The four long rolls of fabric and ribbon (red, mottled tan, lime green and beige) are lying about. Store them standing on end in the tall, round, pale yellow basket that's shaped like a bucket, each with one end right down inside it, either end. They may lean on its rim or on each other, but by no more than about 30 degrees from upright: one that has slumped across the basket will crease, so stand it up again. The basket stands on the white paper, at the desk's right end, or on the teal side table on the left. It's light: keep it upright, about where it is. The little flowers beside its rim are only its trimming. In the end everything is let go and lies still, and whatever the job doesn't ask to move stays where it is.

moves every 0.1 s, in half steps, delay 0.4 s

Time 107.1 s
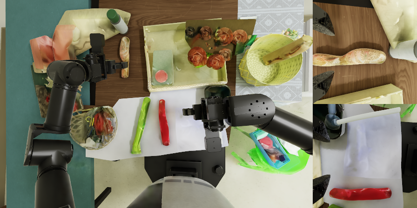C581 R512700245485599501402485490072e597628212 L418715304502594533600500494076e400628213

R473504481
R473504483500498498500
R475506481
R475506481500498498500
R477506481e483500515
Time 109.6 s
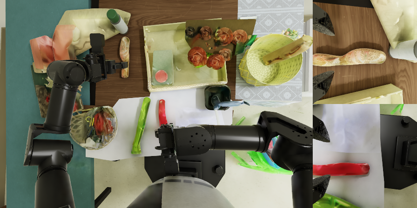C581 R485708222497600500401497489072e572636219 L418715304502594533600500494076e400628213

R486510491
R488510491e483494511
R490508492e485492513
R492504496502500498500
R492506496
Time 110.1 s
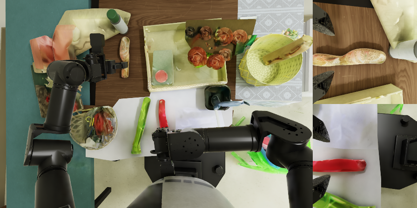C581 R482710219498600500401498488072e568636220 L418715304502594533600500494076e400628213

R490506496
R492506496
R492504496e487492511
R492504496e487492511
R494504498
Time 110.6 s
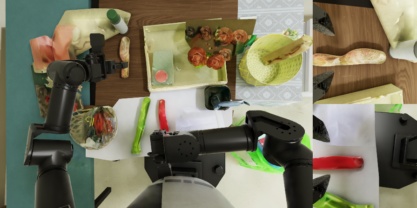C581 R479712217499600500401499489072e565636221 L418715304502594533600500494076e400628213

R492504498502498498500
R492504498
R492504496
R494506496
R492506496
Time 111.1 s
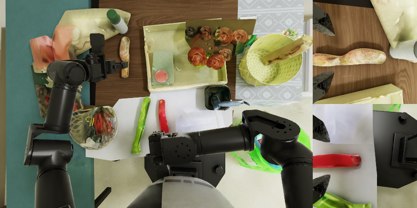C581 R478714215499600500401499488072e563635222 L418715304502594533600500494076e400628213

R492504496
R496502498e494494508
Re496494508
R498498504
R496496502
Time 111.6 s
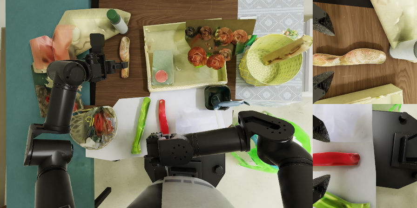C581 R476715214500600501401500488072e561636222 L418715304502594533600500494076e400628213

R498496502
hold
hold
hold
hold
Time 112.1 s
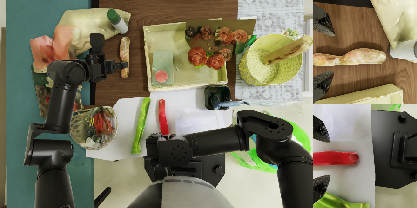C581 R476715213500600501401500488072e560635222 L418715304502594533600500494076e400628213

hold
R500512500
R500524500
R500532498
R500532496
R500524496
R502522496
R500522494
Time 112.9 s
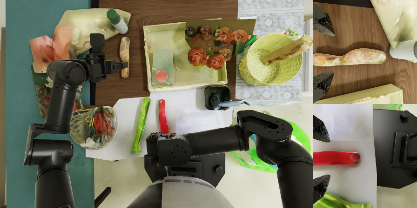C581 R476718214500600502401500488072e560635222 L418715304502594533600500494076e400628213

R502524494
R500522496
R500520496
R500518496e499514484
R500516494e499514482
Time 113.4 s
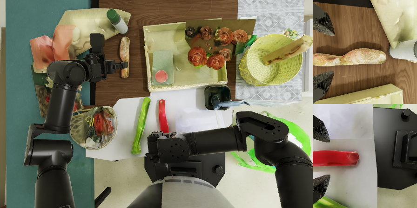C581 R476723214500600502401500488072e559637221 L418715304502594533600500494076e400628213

R500516494
R502514498
R500512498
R500512496
R500514494
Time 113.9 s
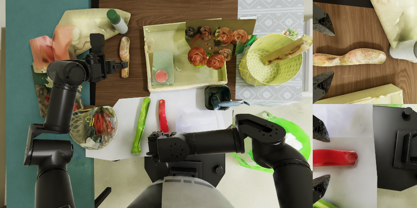C581 R476727214500600501401500488072e558638219 L418715304502594533600500494076e400628213

R500514494e499512484
R500512494e499512484
R500512494
R502512498
R500512498
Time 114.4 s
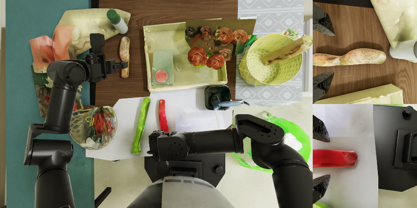C581 R476730214500600502401500488072e558639218 L418715304502594533600500494076e400628213

R500512496
R500512494
R500508494500500500494
R500504496500500500494e501508488
R500502496498500500488
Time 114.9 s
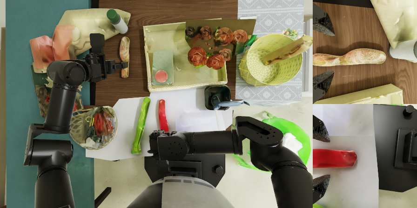C581 R476732214500600501401500488072e558640216 L418715304502594533600500494076e400628213

R500502496498500500488
R502502496498500500488
R502502496498500500488
R502502498500500500488
R500502498500500500488
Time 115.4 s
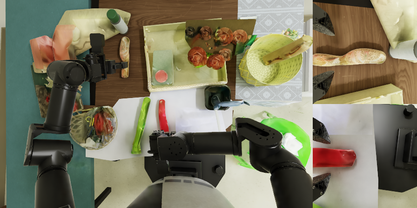C581 R476733214499600502401500488063e557641215 L418715304502594533600500494076e400628213

R500502498500500500488
R500500500500500500488
R500500500500500500488
R500500500500500500488
R500500500500500500488
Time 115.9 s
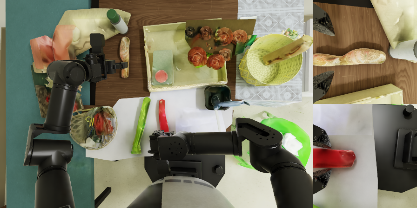C581 R476734214500600501401500488044e558641215 L418715304502594533600500494076e400628213

R500500500500500500488
R500500500500500500494
R500500500500500500494
R500500500500500500494
R500500500500500500504
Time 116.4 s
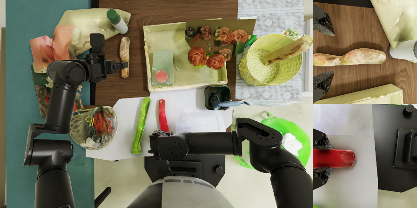C581 R476734214499600501401500488033e558641215 L418715304502594533600500494076e400628213

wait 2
R502488500498504500500
R504476502498506502500
R502470504498506506500
R502470506498506506500
R502468508498508506500
R502468508498508506500
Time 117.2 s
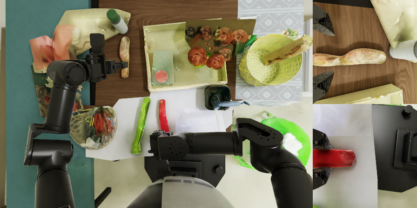C581 R476732214500600501401500489033e559641215 L418715304502594533600500494076e400628213

R502468508498506504500
R502472506498504504500
R502472510498508506500
R507472514496510506500
R507470512496510508500
